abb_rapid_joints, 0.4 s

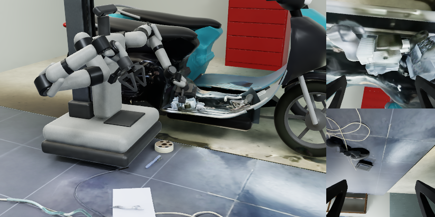R joints 50 77 112 -142 16 -67 -88, 278 -261 474, 58 -5 -81, 3 100 -3, 89. L joints -8 98 -48 -124 -37 46 -46, 281 519 186, 10 60 -80, -99 2 -10, 90. Camera 848 -1605 905, -31 89 -34, 94 33 0
T_ROB_R: MoveAbsJ [50.0,77.1,112.0,-142.0,15.9,-67.4,-87.7], vmax, fine, tool0;
T_ROB_R: g_MoveTo 89.0;
T_ROB_L: MoveAbsJ [-8.1,98.3,-47.5,-124.0,-37.3,46.4,-46.0], vmax, fine, tool0;
T_ROB_L: g_MoveTo 89.6;

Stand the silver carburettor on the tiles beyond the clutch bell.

T_ROB_L: MoveAbsJ [-5.8,92.2,-43.2,-114.6,-36.3,42.8,-46.0], vmax, fine, tool0;
T_ROB_L: g_MoveTo 89.3;
